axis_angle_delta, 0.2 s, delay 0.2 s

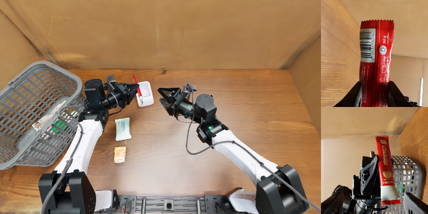R 382 37 294, 55 83 -8, -8 -4 -100, 63. L 437 147 265, 67 -68 -30, 15 -27 95, 25. Camera 31 38 858, 47 1 -88, 0 -100 -1

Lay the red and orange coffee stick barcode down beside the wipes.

right position: -1.5 -0.1 0.5; rotation: 0.65 0.47 0.59 3.7; gripper: 6.0
left position: -1.3 -2.7 2.0; rotation: -0.96 0.28 -0.02 10.8; gripper: 2.2
